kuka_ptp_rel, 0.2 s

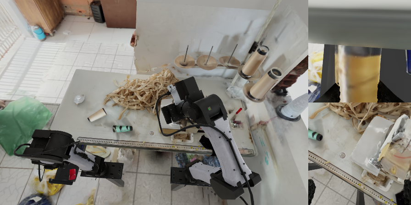R joints 32 70 98 -87 1 1, 209 -103 317, 43 25 -86, 50 -87 0, 94. L joints 88 99 26 -6 27 83, 87 458 -63, 46 15 -87, 7 -99 -13, 33. Camera -138 -25 926, 53 1 -85, 7 -100 3

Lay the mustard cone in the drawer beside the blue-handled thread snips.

R: PTP_REL {A1 -0.01, A2 0.23, A3 0.29, A4 -0.12, A5 -0.02, A6 -0.02}
R: GRIP(94.0)
L: PTP_REL {A1 -0.06, A2 -0.03, A3 -0.16, A4 0.43, A5 0.11, A6 -0.37}
L: GRIP(0.0)
